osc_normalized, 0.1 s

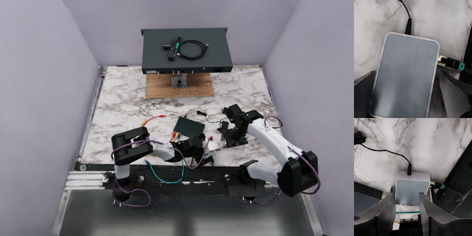R 154 -211 93, 2 -3 -100, -98 -18 -1, 35. L 131 -119 20, 23 -81 -54, -97 -25 -3, 87. Camera -171 38 933, 49 -1 -87, -1 -100 0

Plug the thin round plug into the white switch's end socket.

[-0.001, -0.016, 0.012, -0.003, -0.004, 0.000, 0.20, -0.002, -0.001, 0.001, 0.001, 0.000, -0.006, -0.93]
